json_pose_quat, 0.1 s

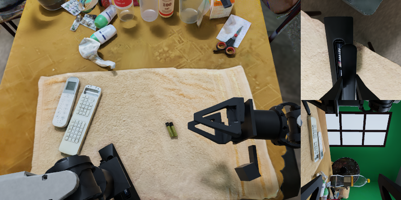R 446 -27 186, 0 100 0, 0 0 100, 77. L 320 156 64, -2 -3 -100, -52 85 -2, 17. Camera 338 41 584, 35 6 -93, 5 -100 -5
{"right": {"position": [0.446, -0.027, 0.186], "rotation": [0.003, 0.000, 0.706, 0.708], "gripper": 0.077}, "left": {"position": [0.320, 0.156, 0.064], "rotation": [0.013, 0.270, -0.963, 0.013], "gripper": 0.017}}

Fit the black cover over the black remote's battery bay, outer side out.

{"right": {"position": [0.443, -0.024, 0.185], "rotation": [0.000, 0.000, 0.707, 0.708]}, "left": {"position": [0.326, 0.152, 0.051], "rotation": [0.006, 0.273, -0.962, 0.003], "gripper": 0.014}}
